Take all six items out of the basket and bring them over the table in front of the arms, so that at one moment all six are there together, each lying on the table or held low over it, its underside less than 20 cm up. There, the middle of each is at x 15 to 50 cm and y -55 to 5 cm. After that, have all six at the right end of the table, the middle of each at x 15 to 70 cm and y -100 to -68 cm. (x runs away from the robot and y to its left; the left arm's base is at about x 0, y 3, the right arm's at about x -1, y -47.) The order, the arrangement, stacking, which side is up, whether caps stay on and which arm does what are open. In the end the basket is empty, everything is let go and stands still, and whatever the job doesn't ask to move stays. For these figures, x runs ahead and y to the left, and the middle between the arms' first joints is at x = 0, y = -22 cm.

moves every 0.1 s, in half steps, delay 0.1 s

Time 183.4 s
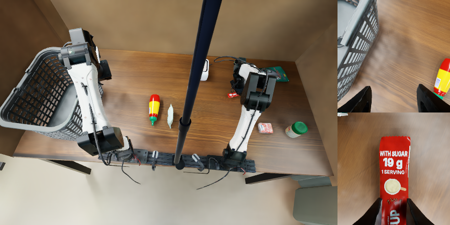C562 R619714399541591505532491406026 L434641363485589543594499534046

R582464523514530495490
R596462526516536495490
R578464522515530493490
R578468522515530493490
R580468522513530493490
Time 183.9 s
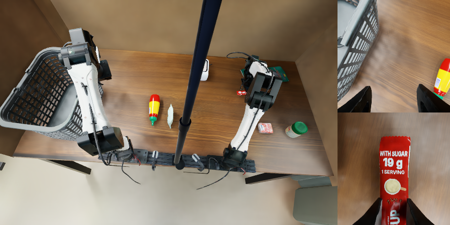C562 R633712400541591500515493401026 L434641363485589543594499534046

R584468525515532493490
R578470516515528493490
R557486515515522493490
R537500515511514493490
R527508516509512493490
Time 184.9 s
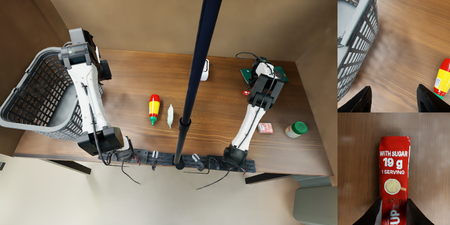C562 R645718402541591496499496400026 L434641363485589543594499534046

R527500508507508493490
R527500508507508493490
R523496508507508493490
R521494506506508496490
R519494507506508496490
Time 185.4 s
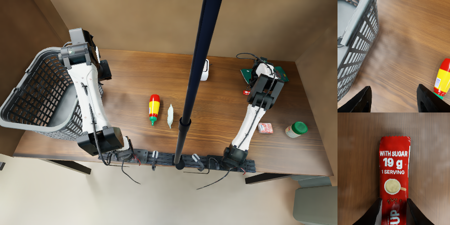C562 R646719402542591497498497400026 L434641363485589543594499534046

R519494507506506496490
R519494507506506496490
R519494507506506496490
R519494507506506496490
R516494505504504496490
R512494505504504496490
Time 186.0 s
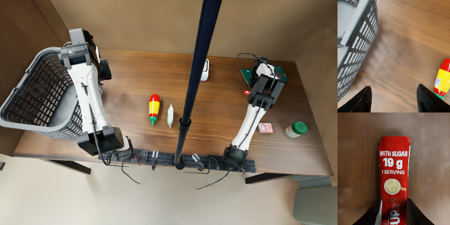C562 R647719403542591497496498400026 L434641363485589543594499534046

R508494503
R504494504
R502494504
R502494504
R500494502
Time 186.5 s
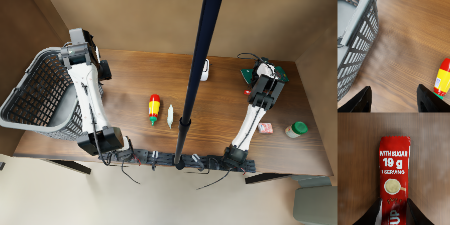C562 R649719403543590497495499400026 L434641363485589543594499534046

R500494502
R500494502
R500494502
R500496502
R500496502
R500496502
R500496502
R500496502
R500496502
R500496502
R500496500
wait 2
R500496500500500500521
R500496500500500500521
R500494502500500500517
R500492504
R496456504500496502500
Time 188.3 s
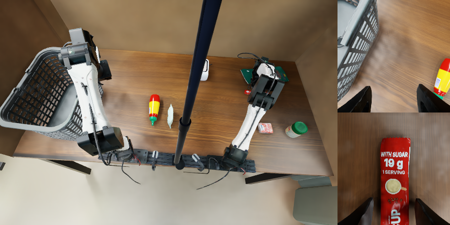C562 R649718404544590498495500400046 L434641363485589543594499534046

R488426503
R461432495500488504500
R437444491504480506500
R412460475501474510500
R421470486501476510500
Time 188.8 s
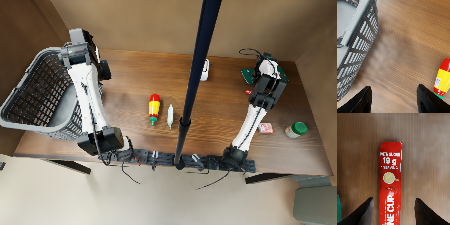C562 R644709401543590499499499400046 L434641363485589543594499534046

R418478485501476510500
R414488477501474512500
R401490468499470514500
R418484479501474512500
R418482479501472512500
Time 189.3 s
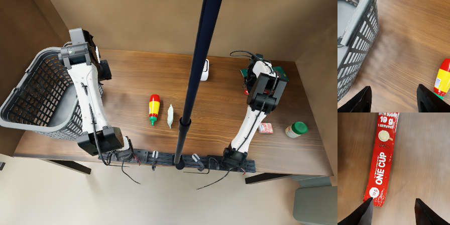C562 R631707397539592504511500401046 L434641363485589543594499534046

R414486473499472512500
R401488466497468514500
R418488479499472512500
R418488477501472512522
R413488471499472512522
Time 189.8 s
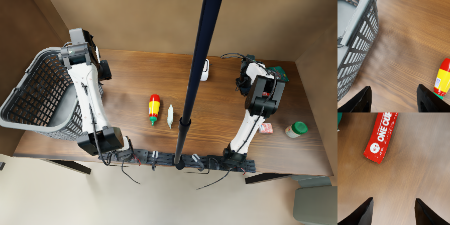C562 R617704393534594510525501403052 L434641363485589543594499534046

R401488464497468512510
R418488475499472510500
R420488472497472510500
R417490467495472510500
R405488462493468513500
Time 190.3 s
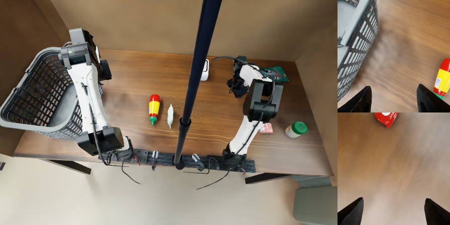C562 R602701389528595514540502408067 L434641363485589543594499534046

R419490464495472510500
R421490462493472511500
R418492456491472511500
R404488454489468511500
R423490460491472509500
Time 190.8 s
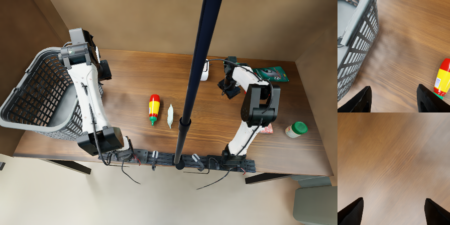C562 R589698386523596517553502415067 L434641363485589543594499534046

R425490460491472509500
R422490454489470509500
R408488451489466509500
R424490458491472509500
R426490458491472509500
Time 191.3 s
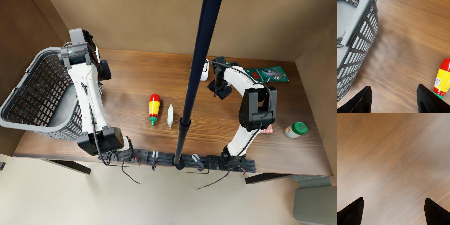C562 R574695382518597517567501426067 L434641363485589543594499534046

R424488456489472507500
R412484453489466507500
R427482466493472509500
R427474472497472508500
R421470472497472508500
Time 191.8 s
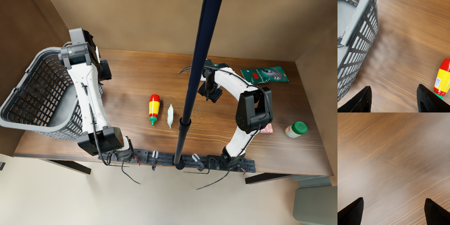C562 R561694375515598513578497438067 L434641363485589543594499534046

R407468467495466508500
R426474474497472508500
R427480472495472508500
R425484464491470507500
R409482461491466507500
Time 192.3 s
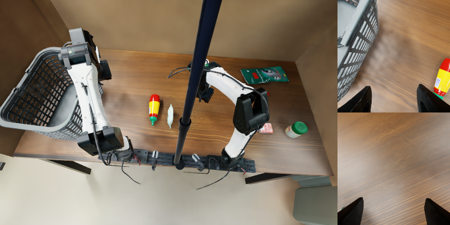C562 R546689371511598514588497453067 L434641363485589543594499534046

R427492468491472507500
R429502466488472505500
R425508462486470503500
R410506457486466503500
R429508462486472503500
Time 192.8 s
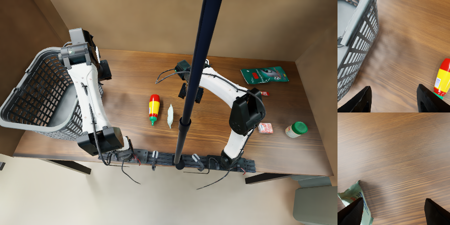C562 R530686366506599514595499470067 L434641363485589543594499534046

R431510461486474503500
R429512460486472501500
R420514456488470503500
R430514459488472503500
R449524466488478501500
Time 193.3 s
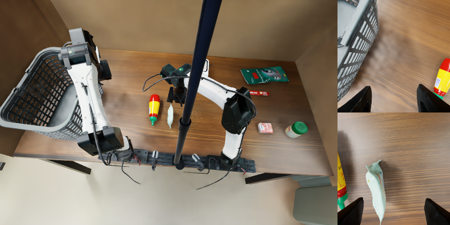C562 R518686361503599513599499484067 L434641363485589543594499534046

R464534473488484501500
R472538474488486501500
R474538474490488501500
R480538474490488499500
R486540471488488497500
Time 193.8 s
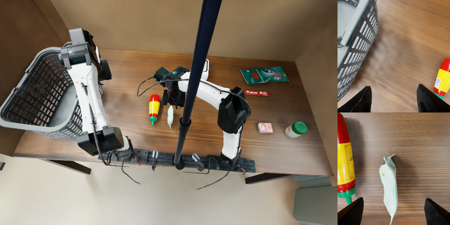C562 R512689360500599512600501490067 L434641363485589543594499534046

R490544471486490495500
R489544469486490495500
R487544469488490497500
R491540469488490497500
R498536470488490495500
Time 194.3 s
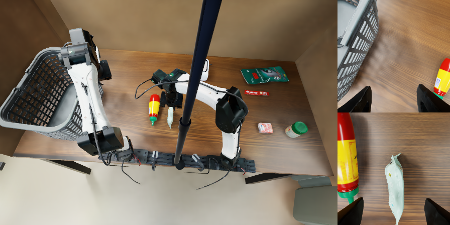C562 R509692359500599512600501493067 L434641363485589543594499534046

R500532472488492495500
R500532474488492497500
R500530474488492497500
R500530474488492495500
R498522478490494497500
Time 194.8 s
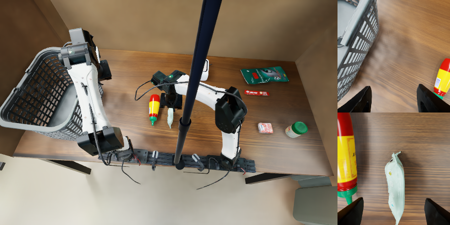C562 R509693358500599511600500494067 L434641363485589543594499534046

R499514484494496498500
R501506492
hold
hold
hold
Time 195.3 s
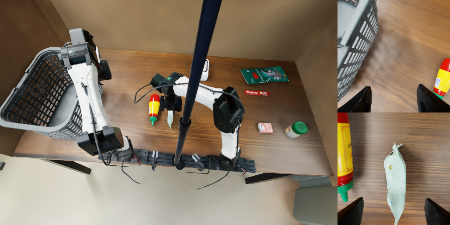C562 R509696356501600507600499497067 L434641363485589543594499534046

R508526495
R515554489
R517546487
R513540491500498500500
R502542500
R502544498
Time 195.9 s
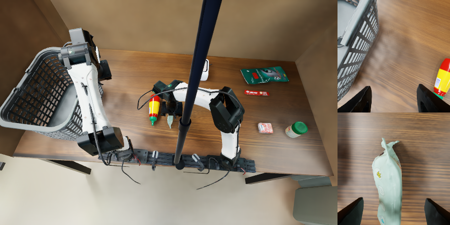C562 R511708354501600507600499498067 L434641363485589543594499534046

R504542498
R498530502
R498522504
R495508506500500500460
R493500509500500500460
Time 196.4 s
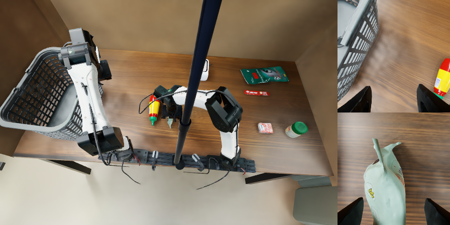C562 R511714353502600506600499498046 L434641363485589543594499534046

R491492511500500502460
R489488513502500502470
R485482515502500502474
R483478515502500502476
R486442523504504504477
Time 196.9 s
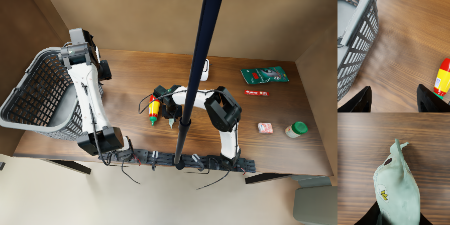C562 R511714354502600505600498498024 L434641363485589543594499534046

R488408531504506504477
R514422543507516507490
R536448553511526509490
R568468553509534507490
R555470536508528505490
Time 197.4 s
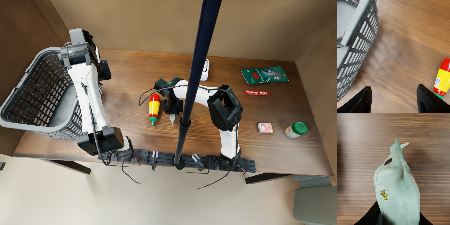C562 R515707357505600503600496492024 L434641363485589543594499534046

R557470530510526505490
R563470531510528505490
R579470534510534505490
R563470535510530505490
R563470531510528505490
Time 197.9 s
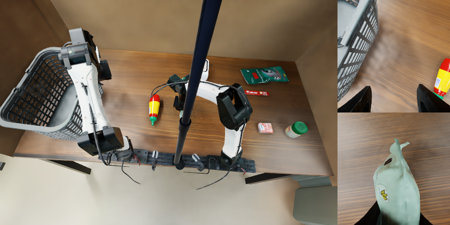C562 R529707361506600502597495476024 L434641363485589543594499534046

R569470529510530505490
R583470531510534503490
R563468529512528503490
R562470527512528503490
R571470528512530503490
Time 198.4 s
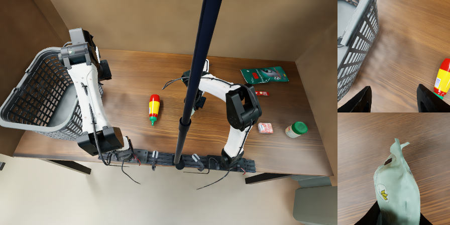C562 R542706365506600501592495460024 L434641363485589543594499534046

R587468531512536503490
R569468529512528501490
R566470527510528501490
R572470526510530501490
R586468527510536501490
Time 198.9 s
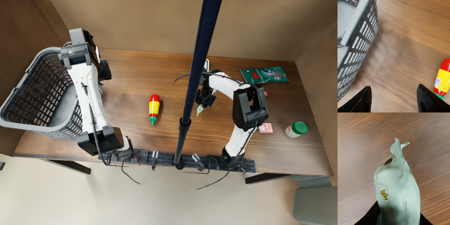C562 R556705369506600501584496445024 L434641363485589543594499534046

R568468523510528499490
R566468521510526499490
R572466524510530499490
R588464527510534499490
R568464527512528499490
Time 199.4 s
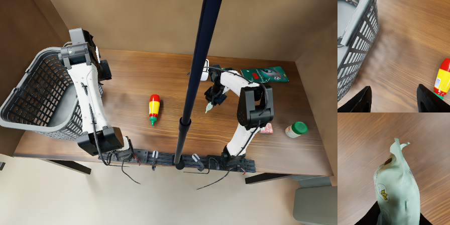C562 R572704371506600499570495429024 L434641363485589543594499534046

R567460533514526499490
R573460536512528497490
R589460539512534497490
R571468532510526497490
R571478528506526498490
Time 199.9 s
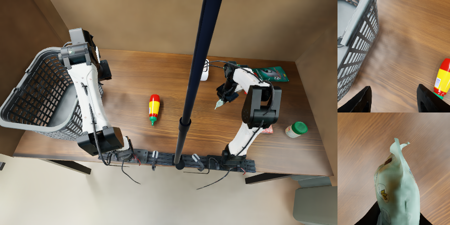C562 R585701375506600502559498419024 L434641363485589543594499534046

R576480526504528498490
R593478533506532498490
R574478526506526498490
R572480526506524496490
R576480526506526496490
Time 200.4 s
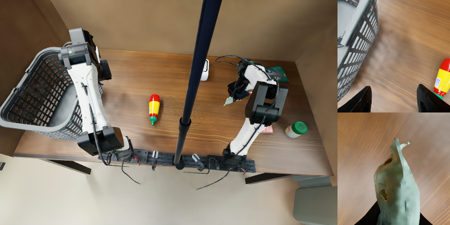C562 R599700378506600500545498411024 L434641363485589543594499534046

R593480531506530496490
R576480524506526496490
R576480522506524496490
R582480521504526496490
R598480526506530496490
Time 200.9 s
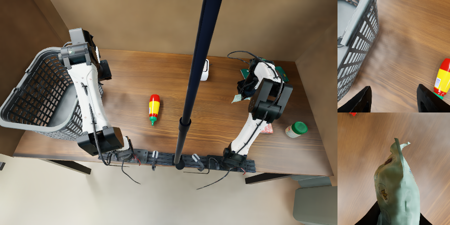C562 R612699381506600500533498406024 L434641363485589543594499534046

R580484522506526496490
R576486520504524496490
R580486520504526496490
R596486522506530496490
R581486513504528496490
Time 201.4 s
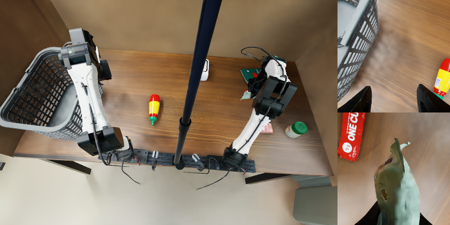C562 R629699385506600499517498402024 L434641363485589543594499534046

R579490514504528496490
R582496517504528496490
R590500519504530496490
R577500510504526496490
R555510506504520496490
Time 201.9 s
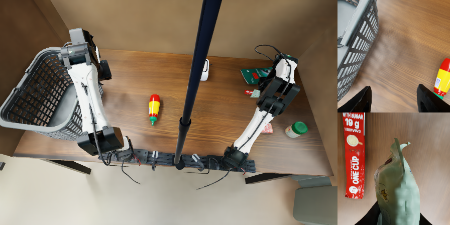C562 R643702388505600498503498400024 L434641363485589543594499534046

R535514505504514496490
R527518506504512496490
R527520506504510496490
R524520500502510496490
R520522494500510498490
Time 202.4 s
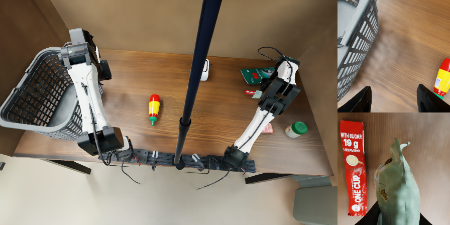C562 R646705389506600499500499400024 L434641363485589543594499534046

R517522493500510498490
R517522493500510498490
R517522493498510498490
R517520493498510498490
R517514493498510498490
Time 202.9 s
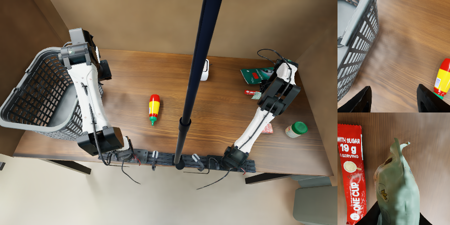C562 R646709389506600499499499400024 L434641363485589543594499534046

R517508493500508498490
R517504493500508498490
R517502493500508498490
R515502493500508498490
R513502493500508498490
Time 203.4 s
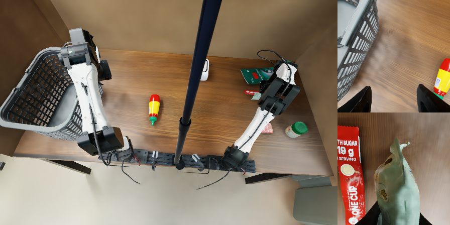C562 R647710389506600499498499400024 L434641363485589543594499534046

R512502495500506498490
R510502497
R506502498
hold
hold
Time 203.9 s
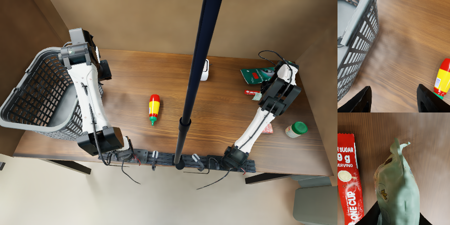C562 R648710388506600499495499400024 L434641363485589543594499534046

hold
hold
R502498500500500498532
R500496500500500500532
R500494502500500500523
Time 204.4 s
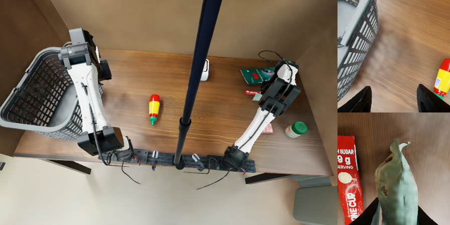C562 R649710388507600498495499400042 L434641363485589543594499534046

R500492504
R505456508504500498500
R507418513509500493500
R483410511513494491500
R456416506515490491500
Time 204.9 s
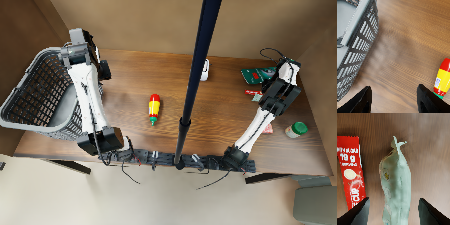C562 R649706388507600499495499400054 L434641363485589543594499534046

R438418497513486491500
R422428502515482491500
R412448499511478493500
R405466492508478497500
R431472494506482498500
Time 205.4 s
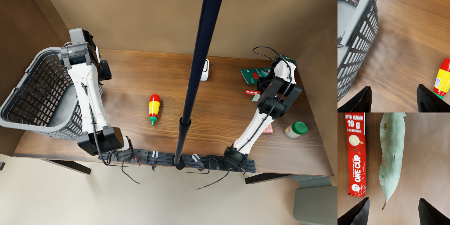C562 R637700386510599503503503400054 L434641363485589543594499534046

R431470496508482497500
R424468498510478497500
R407468495508474497500
R428466502510478497500
R430468502510478497540
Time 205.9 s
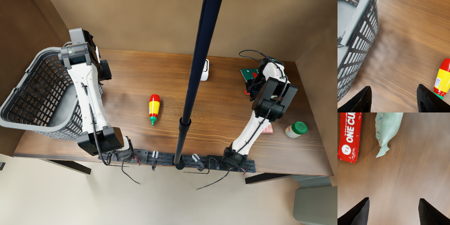C562 R622700384510599504515503401054 L434641363485589543594499534046

R424472498508476497540
R409472495508472497520
R428470502508476497500
R430470500508476499500
R425474496508474499500
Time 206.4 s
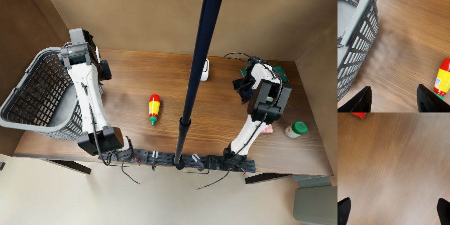C562 R608700383509599506528503404095 L434641363485589543594499534046

R411474493508468499500
R428472500508472499500
R430472500508472499500
R424476498508470499500
R409476493508466499500
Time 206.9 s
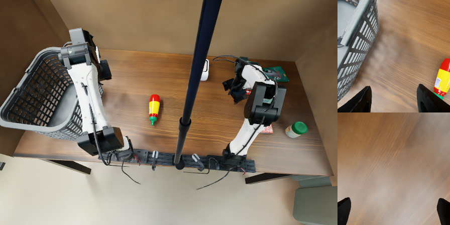C562 R594700382508599508542503409095 L434641363485589543594499534046

R428474498508472499500
R430474498508474501500
R423476496508472501500
R409478493508466501500
R427476496508472501500
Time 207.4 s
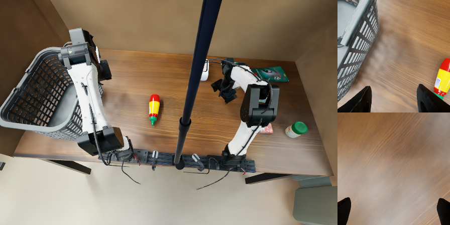C562 R579700381507599509557504418095 L434641363485589543594499534046

R431476496508472501500
R425476494508470501500
R409476493506466502500
R427476494506472502500
R429476496506474502500
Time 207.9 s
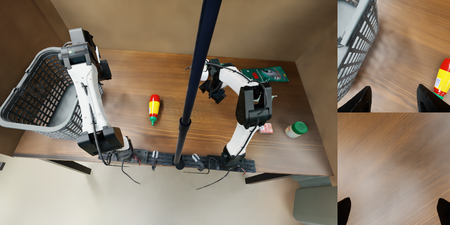C562 R562700379505599511572504431095 L434641363485589543594499534046

R424476498506472502500
R410476499506466504500
R426478504506472504500
R428482502504474502500
R420486500502472502500
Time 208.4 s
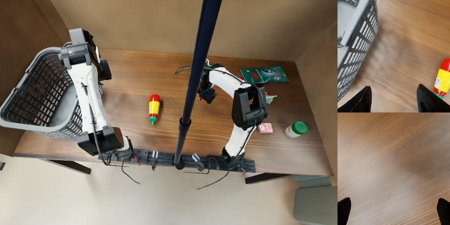C562 R551699378503599513581505441095 L434641363485589543594499534046

R404486498502468502500
R424486500502474502500
R428486498502476502500
R421484496502474502500
R405484494502470502500
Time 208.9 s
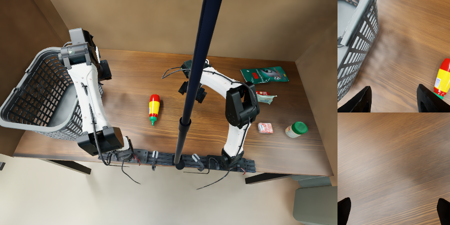C562 R536699378501599514588506453095 L434641363485589543594499534046

R423484494502474502500
R425484494502476502500
R421484494502476502500
R407482493502472502500
R425486492500476502500
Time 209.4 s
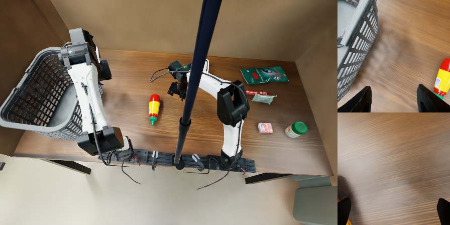C562 R521698377499599515594506466095 L434641363485589543594499534046

R425484492502478502500
R419482491500478502500
R407480490502476504500
R425484488502478504500
R427482486500480502500
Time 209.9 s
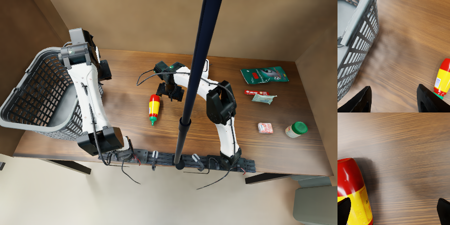C562 R505697376496599515598507479095 L434641363485589543594499534046

R423480488500480502500
R413482489502478504500
R422486484500480504500
R441498487498484502500
R455508492498488500500
